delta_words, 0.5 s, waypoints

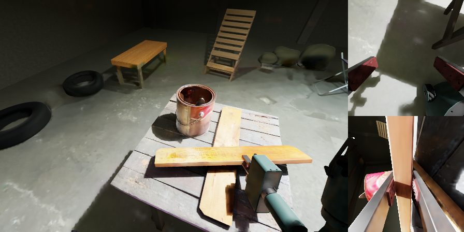R 263 489 292, 0 38 93, 0 93 -38, 18. L -412 860 119, -1 90 44, 100 2 -2, 86. Base. Camera 553, 0 67 74, 100 0 0

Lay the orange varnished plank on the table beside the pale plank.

R up 40 near 2 tipaway 0 close 18 L right 0 B500500500
